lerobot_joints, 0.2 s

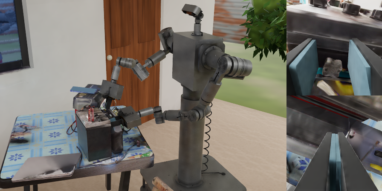R joints 157 -106 32 56 38 -88 -146, 528 -97 224, 32 15 -94, 41 -91 0, 0. L joints -101 -112 151 -50 90 65 -111, 550 76 199, 99 4 -14, 6 -99 13, 28. Camera 943 1678 956, -32 -88 -34, -94 34 0
{"right_j1.pos": 157.2, "right_j2.pos": -105.7, "right_j3.pos": 31.9, "right_j4.pos": 55.6, "right_j5.pos": 37.7, "right_j6.pos": -88.1, "right_j7.pos": -146.5, "right_grip.pos": 0, "left_j1.pos": -100.6, "left_j2.pos": -112.3, "left_j3.pos": 150.5, "left_j4.pos": -50.1, "left_j5.pos": 89.9, "left_j6.pos": 64.7, "left_j7.pos": -111.0, "left_grip.pos": 34}

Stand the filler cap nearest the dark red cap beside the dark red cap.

{"right_j1.pos": 157.2, "right_j2.pos": -105.7, "right_j3.pos": 31.9, "right_j4.pos": 55.6, "right_j5.pos": 37.7, "right_j6.pos": -88.1, "right_j7.pos": -146.5, "right_grip.pos": 0, "left_j1.pos": -100.6, "left_j2.pos": -112.1, "left_j3.pos": 150.6, "left_j4.pos": -50.2, "left_j5.pos": 89.8, "left_j6.pos": 64.6, "left_j7.pos": -110.9, "left_grip.pos": 33}
